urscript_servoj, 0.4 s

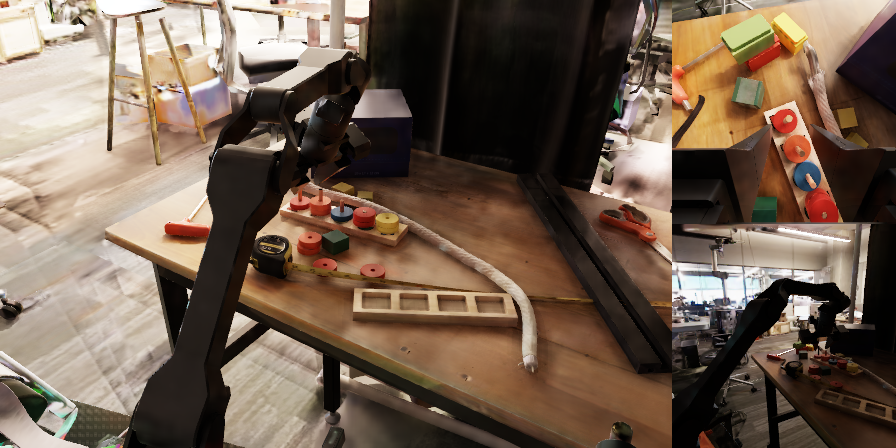R joints 8 136 133 -69 -22 -56, 513 138 60, 23 42 -88, 92 -39 6, 43. Camera -299 -334 519, 77 40 -50, 46 -89 0
servoj([0.1392, 2.3710, 2.3136, -1.1973, -0.3919, -0.9784])
rq_move(127)

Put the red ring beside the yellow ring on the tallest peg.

servoj([0.1073, 2.3662, 2.3051, -1.2025, -0.3966, -0.9763])
rq_move(128)
